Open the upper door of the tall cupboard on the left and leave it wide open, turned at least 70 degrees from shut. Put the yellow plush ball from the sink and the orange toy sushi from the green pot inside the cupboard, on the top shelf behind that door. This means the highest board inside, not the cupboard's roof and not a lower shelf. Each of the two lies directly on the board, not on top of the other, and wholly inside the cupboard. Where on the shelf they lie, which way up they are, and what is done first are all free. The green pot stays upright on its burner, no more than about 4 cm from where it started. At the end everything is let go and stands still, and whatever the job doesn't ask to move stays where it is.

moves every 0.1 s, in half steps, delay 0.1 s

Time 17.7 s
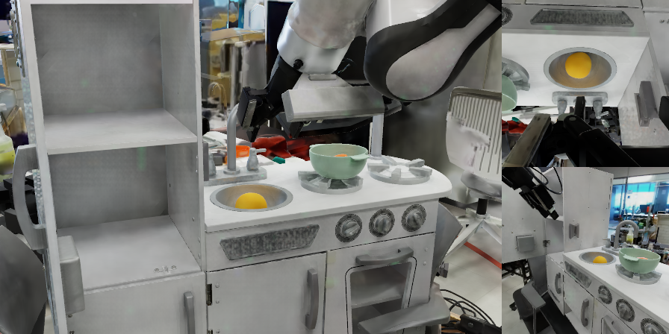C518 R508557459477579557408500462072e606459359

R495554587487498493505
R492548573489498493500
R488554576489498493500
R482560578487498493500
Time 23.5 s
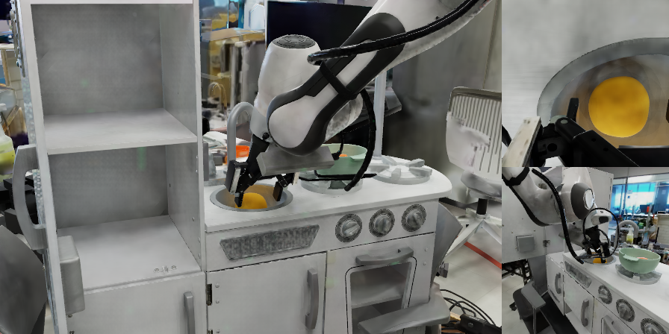C518 R503602503484593534409499459081e585492403

R479526534506498501500
R481528532506498501500
R481530532506498501500
R483526530506498501500
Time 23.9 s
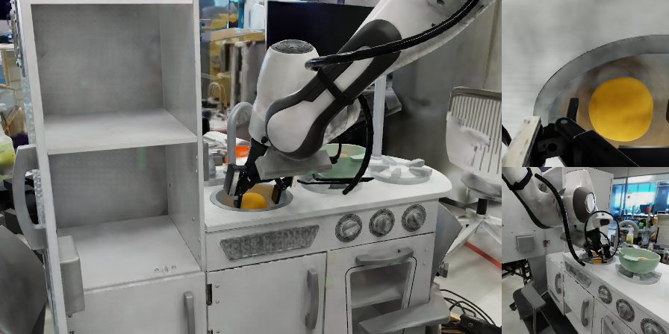C518 R502604504484593534409499459081e584494404

R483520528508498501500
R485516528508498501500
R485512526508498501500
R484512524506500501500
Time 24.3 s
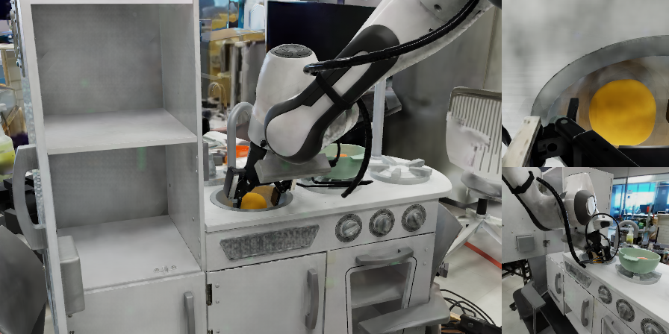C518 R502606505484593534409499459081e584496405

R484512524506500501500
R486512520506500501500
R490510515
R493506507
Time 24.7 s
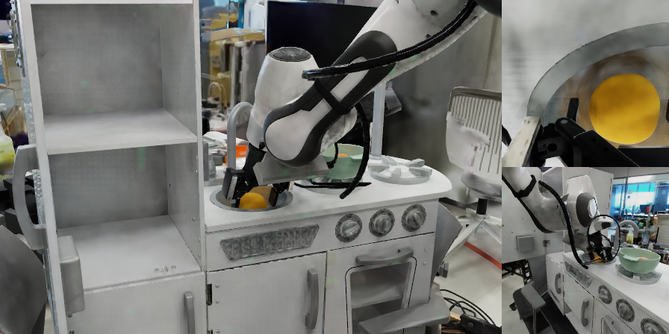C518 R501607507483592536409500458081e583498406

R496500502
R500496500
R502494498
R504496498
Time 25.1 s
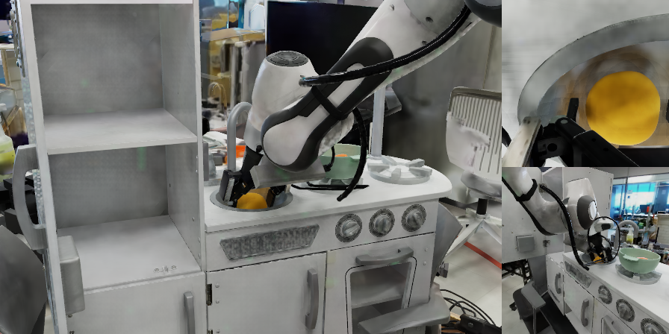C518 R500607508483591537409500459081e582499406

R504498496
R504498496
R504498496498500500460
R504498496498500500460
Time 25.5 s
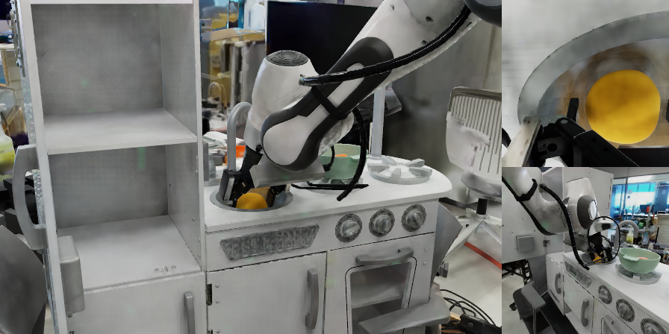C518 R500607508483591537409500459080e582499406

R504498496498500500460
R503502494498500500460
R503502494498500500460
R503502494498500500460
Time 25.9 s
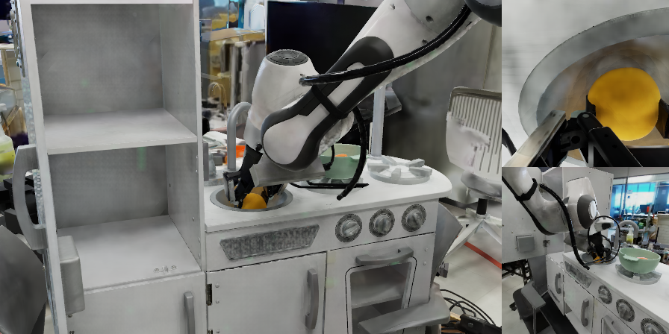C518 R500607508483591537409500459053e582499406

R503502494498500500460
R503502494498500500460
R503502494
R503500494
R504500496
R504500496
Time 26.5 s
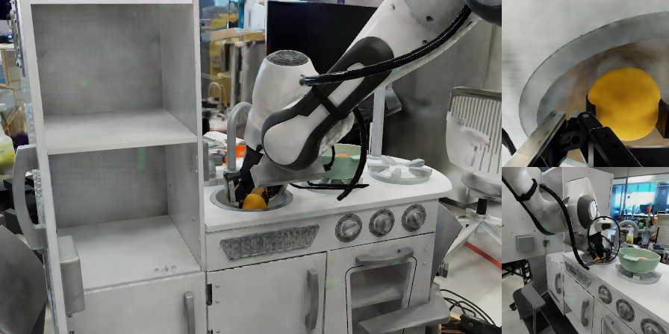C518 R500607508483591537409500459053e582499406

R510456477
R518412460
R519378434504500502490
R521358413508500501490
